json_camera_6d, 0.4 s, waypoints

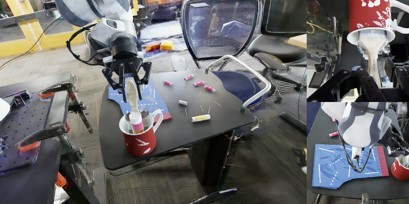R -56 -15 452, 19 94 -30, 98 -17 9, 34. Camera 414, -9 -78 -61
{"arm": {"position": [-0.056, -0.015, 0.452], "rotation": [-0.031, 0.309, 0.951, 0.982, -0.170, 0.087], "gripper": 0.034}}

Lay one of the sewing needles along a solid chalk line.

{"arm": {"position": [-0.002, -0.084, 0.497], "rotation": [-0.030, -0.005, 1.000, 0.984, -0.176, 0.028], "gripper": 0.034}}
